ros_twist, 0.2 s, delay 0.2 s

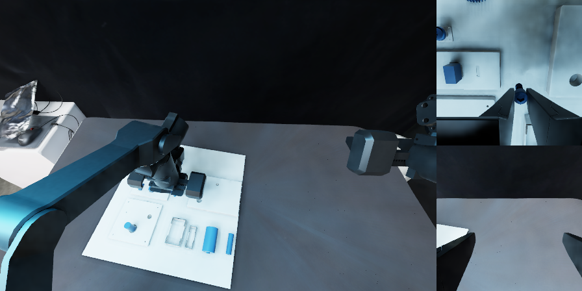R 347 -247 301, 79 2 -62, 0 -100 -3, 86. L 347 158 63, 3 0 -100, -16 -99 -1, 9. Camera 147 39 557, 59 -1 -81, 1 -100 2

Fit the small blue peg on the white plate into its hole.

right_twist: {linear: {x: 0.000, y: 0.000, z: 0.000}, angular: {x: 0.00, y: 0.00, z: 0.00}}
right_gripper: {position: 0.086}
left_twist: {linear: {x: -0.084, y: 0.076, z: -0.016}, angular: {x: 0.01, y: 0.03, z: 0.01}}
left_gripper: {position: 0.000}
